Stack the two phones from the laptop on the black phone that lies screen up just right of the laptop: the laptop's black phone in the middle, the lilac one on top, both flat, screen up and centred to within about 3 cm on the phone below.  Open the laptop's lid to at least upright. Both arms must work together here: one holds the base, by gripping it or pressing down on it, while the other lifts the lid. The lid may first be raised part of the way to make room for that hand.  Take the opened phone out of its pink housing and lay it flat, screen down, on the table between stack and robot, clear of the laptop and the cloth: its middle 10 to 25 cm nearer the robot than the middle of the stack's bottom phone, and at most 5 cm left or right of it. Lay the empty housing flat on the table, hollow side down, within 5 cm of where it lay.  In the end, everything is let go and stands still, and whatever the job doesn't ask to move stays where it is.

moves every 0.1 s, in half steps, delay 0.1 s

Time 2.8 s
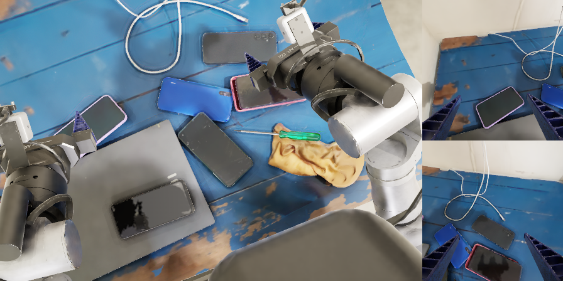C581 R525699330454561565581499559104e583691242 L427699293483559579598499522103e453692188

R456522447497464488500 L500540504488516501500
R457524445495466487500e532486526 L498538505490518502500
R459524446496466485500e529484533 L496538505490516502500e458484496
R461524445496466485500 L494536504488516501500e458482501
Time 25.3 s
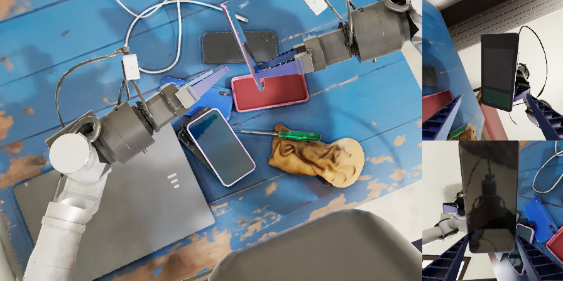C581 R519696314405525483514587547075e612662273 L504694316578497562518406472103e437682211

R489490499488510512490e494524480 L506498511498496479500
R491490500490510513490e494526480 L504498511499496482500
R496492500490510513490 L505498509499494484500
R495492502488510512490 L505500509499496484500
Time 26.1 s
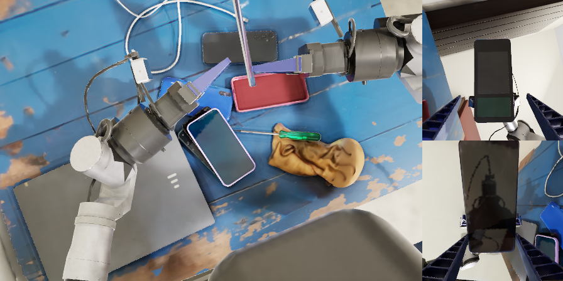C581 R516695315400505498504596527075e612671263 L507693319573479565498404472103e449687212

R499492502
R499494502
R499496502
R499496502
R499496502
hold
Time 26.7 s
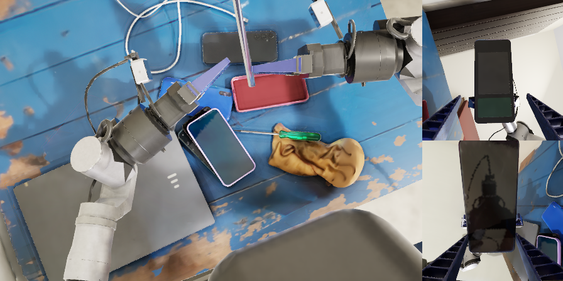C581 R516694315400504498503596527075e612671263 L507693319572479566497404473103e449687212

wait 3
L503500503
L506498507
L513494515
L518492519
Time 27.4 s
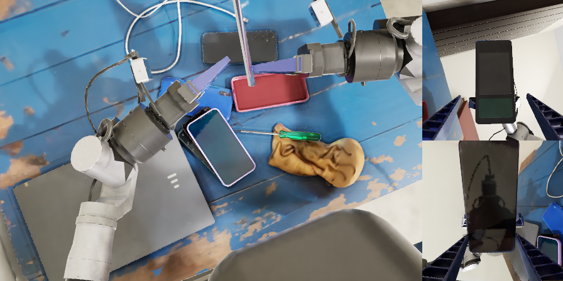C581 R516694315400504498503596527075e611671263 L507693320572479566497404473103e450687213

L521492521
L520494518
L515496511e492492514
L514498508501500503500e491492511
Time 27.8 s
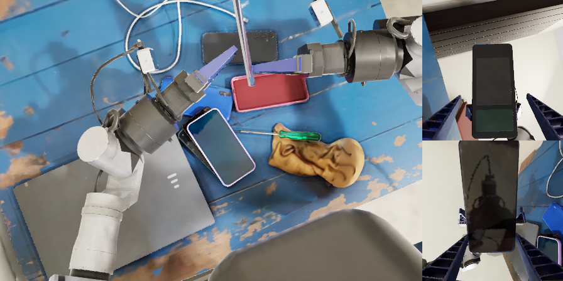C581 R516694315400504498503596527075e611671263 L510691324572478566497404472103e451686216

L514502508
L513498506
L513498506500500500493
L515500507499500502493
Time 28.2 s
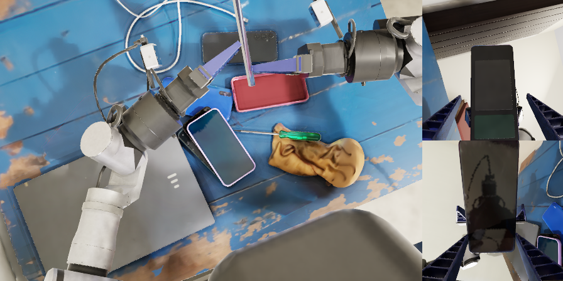C581 R516694315400504498503596527075e611671263 L511690325572479567498404472102e450685218

L513500506
L511496505
L511498505e494492513
L510500502500502500495e492492512
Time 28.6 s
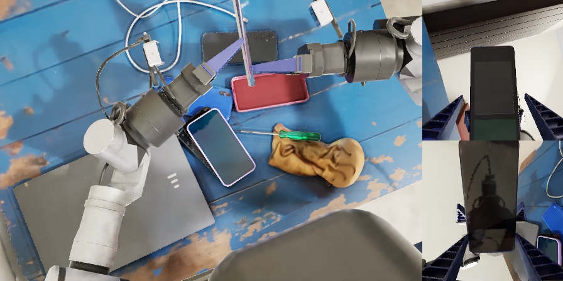C581 R516694315400504498503596527075e611671263 L513690327571479567498404472097e451685219

L508504502499502502495
L506502501500502500460
L504502500500502500460
L504502500502500501460
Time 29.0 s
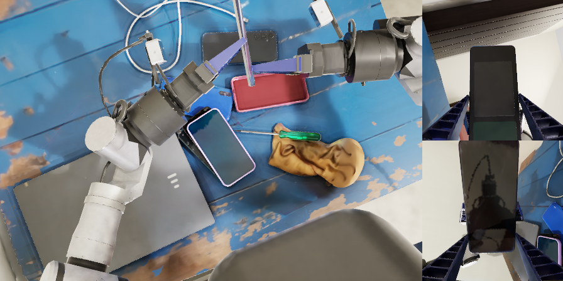C581 R516694315400504498503596527075e611671263 L514690327572480566498404473076e450684220

L504500500502500501460
L504500500500500500460
L503502499500500500460
hold
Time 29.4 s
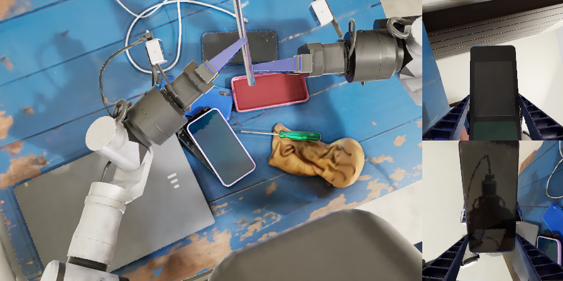C581 R516694315400503499503596527075e611671263 L514690327572479566498404472075e450684221

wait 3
R501500498498500499514
R500500500500500500513
R500500500500500500510
L497496501
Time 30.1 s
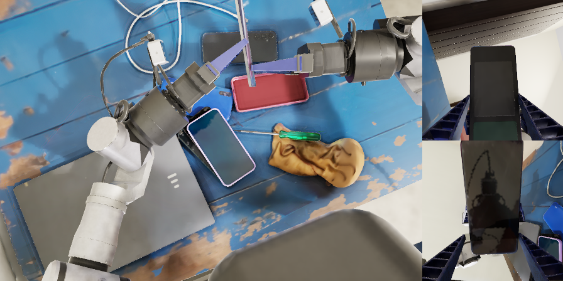C581 R516693315400503498503596527086e612671263 L514690327572480566498404472075e451684221

R502504501 L497496501
R502504501 L497496501
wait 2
R504502502 L498500499501502503490
R504502500 L498502499502502505490
R513500500 L500510491505508513490
R522498499 L499516484508512521490
